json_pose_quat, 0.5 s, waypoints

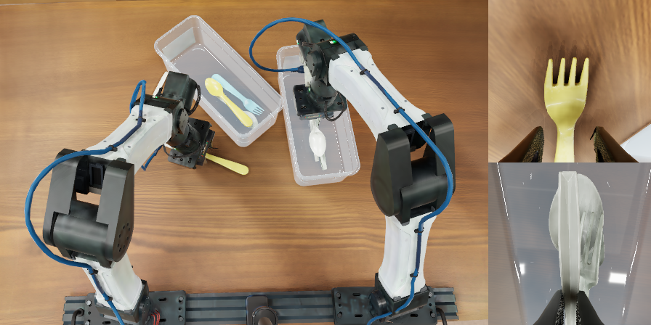R 401 -130 63, 1 1 -100, 9 -100 -1, 8. L 330 111 25, 1 -31 -95, 93 -35 13, 33. Camera 21 29 903, 31 0 -95, -2 -100 0
{"right": {"position": [0.401, -0.130, 0.063], "rotation": [0.004, -0.999, -0.047, -0.005], "gripper": 0.008}, "left": {"position": [0.330, 0.111, 0.025], "rotation": [0.133, 0.816, 0.556, -0.083], "gripper": 0.033}}

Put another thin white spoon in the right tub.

{"right": {"position": [0.394, -0.133, 0.041], "rotation": [0.000, -0.999, -0.047, 0.009], "gripper": 0.000}, "left": {"position": [0.327, 0.105, 0.014], "rotation": [0.128, 0.820, 0.552, -0.083], "gripper": 0.034}}
